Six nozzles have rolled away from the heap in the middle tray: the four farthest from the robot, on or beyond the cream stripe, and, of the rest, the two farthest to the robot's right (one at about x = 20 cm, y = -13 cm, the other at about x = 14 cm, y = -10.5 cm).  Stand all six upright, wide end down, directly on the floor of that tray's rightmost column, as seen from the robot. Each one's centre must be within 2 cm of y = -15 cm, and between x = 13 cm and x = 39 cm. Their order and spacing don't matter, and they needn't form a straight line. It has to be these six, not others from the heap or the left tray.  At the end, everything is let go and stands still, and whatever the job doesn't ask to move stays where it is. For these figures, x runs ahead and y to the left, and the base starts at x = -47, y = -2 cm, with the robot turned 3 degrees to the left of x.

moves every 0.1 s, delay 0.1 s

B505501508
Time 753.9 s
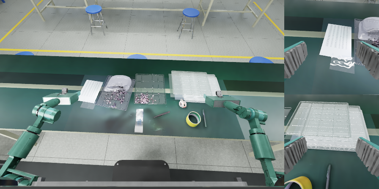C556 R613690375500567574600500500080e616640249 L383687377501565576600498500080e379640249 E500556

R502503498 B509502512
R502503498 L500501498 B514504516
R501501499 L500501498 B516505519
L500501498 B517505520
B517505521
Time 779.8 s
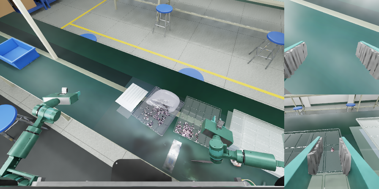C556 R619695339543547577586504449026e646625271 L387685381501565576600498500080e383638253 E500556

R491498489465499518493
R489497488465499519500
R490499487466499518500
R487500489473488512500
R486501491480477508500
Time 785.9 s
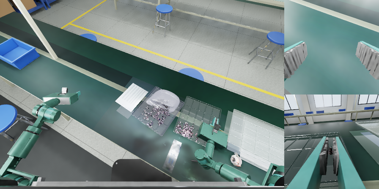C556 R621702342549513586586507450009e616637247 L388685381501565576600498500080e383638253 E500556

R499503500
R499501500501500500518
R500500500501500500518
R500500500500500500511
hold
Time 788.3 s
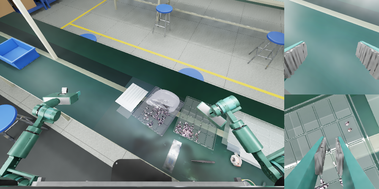C556 R604697343533591525558502419016e618636265 L388685381501565576600498500080e383638253 E500556

R472503489499551503500
R474503488500549501500
R480502489500547500500
R485506492500531500500
R491509496500517501500e493495510
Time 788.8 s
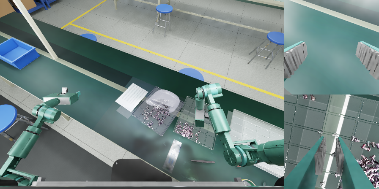C556 R593699337533594491472501404016e588632276 L388685381501565576600498500080e383638253 E500556

R498510499500508500500e503499506
R501509501
R501506500
hold
hold
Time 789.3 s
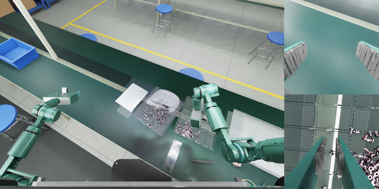C556 R591704336531594487462500408016e586631278 L388685381501565576600498500080e383638253 E500556

hold
R499506502
R498512502
R499509501
R500506501
R500503501
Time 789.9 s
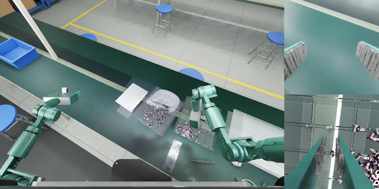C556 R591707336532594487462500408016e586631279 L388685381501565576600498500080e383638253 E500556

hold
hold
hold
R500501500500500500492
R500501500500500500492
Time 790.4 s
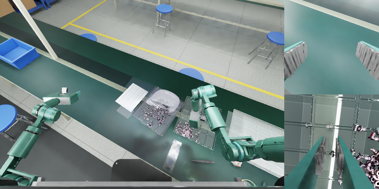C556 R591707336532594487462500408013e586631279 L388685381501565576600498500080e383638253 E500556

hold
hold
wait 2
R501491502
R501482502501499500500
R509483502499489495500
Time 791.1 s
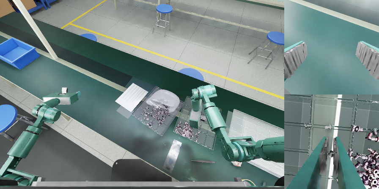C556 R591705336531594487462500408009e587631279 L388685381501565576600498500080e383638253 E500556

R516486503497481491500
R525488505498469486500
R530490506499460481500
R532492504502457479500
R531494504505456480500e562511466
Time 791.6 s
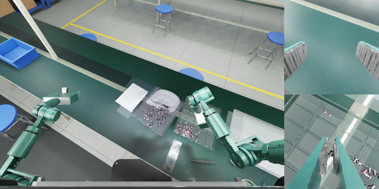C556 R602698339555583509515501401009e598634273 L387685381501565576600498500080e383638253 E500556

R530497502508456481500e575505461
R531498500511456482500
R526501497511462486500
R523504497511468489500
R513511498507481494500
